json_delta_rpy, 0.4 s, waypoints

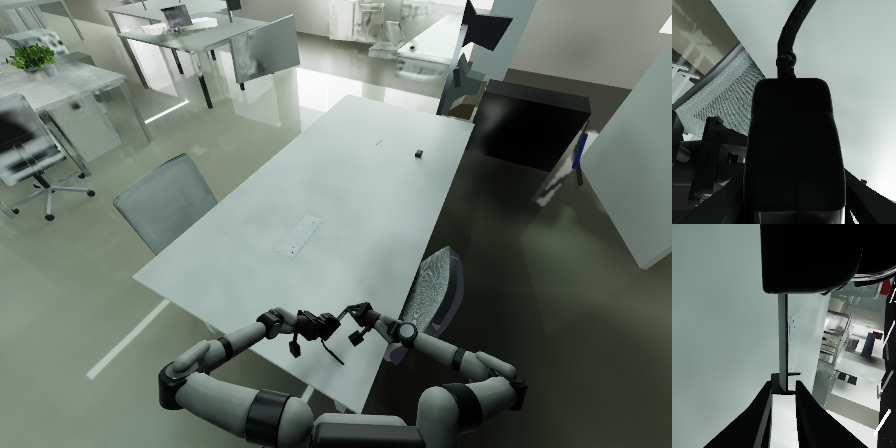R 442 12 165, 52 74 -43, 16 41 90, 14. L 371 108 178, 28 -72 -64, 65 63 -42, 42. Camera -58 60 1185, 68 2 -74, 4 -100 1

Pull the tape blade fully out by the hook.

{"right": {"position": {"x": 62.4, "y": -57.0, "z": 12.6}, "rotation": {"roll": -1.0, "pitch": -1.0, "yaw": -2.1}, "grip": 0.00}, "left": {"position": {"x": -0.2, "y": -0.4, "z": -0.3}, "rotation": {"roll": 0.0, "pitch": 0.0, "yaw": -0.1}, "grip": 0.00}}
